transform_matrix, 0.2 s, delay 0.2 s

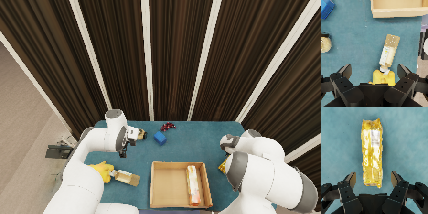R 407 -447 117, -1 2 -100, -71 -70 0, 66. L 335 259 316, -1 0 -100, -100 -3 1, 85. Camera -52 29 1120, 68 5 -73, 7 -100 0
right matrix: 0.703 -0.711 -0.011 0.407 -0.711 -0.703 0.015 -0.447 -0.019 -0.003 -1.000 0.117; gripper: 0.066
left matrix: 0.025 -1.000 -0.005 0.335 -1.000 -0.025 0.000 0.259 0.000 0.005 -1.000 0.316; gripper: 0.085

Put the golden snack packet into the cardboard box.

right matrix: 0.698 -0.716 -0.003 0.422 -0.716 -0.698 -0.004 -0.460 0.001 0.005 -1.000 0.099
